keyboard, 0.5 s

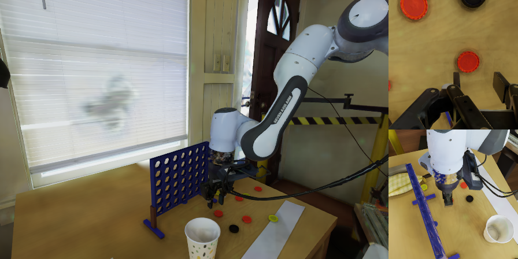R 83 437 637, -5 100 2, -86 -4 -51, 46. Camera 479, 0 25 97, 100 -1 0

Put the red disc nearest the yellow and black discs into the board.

> f11 x1
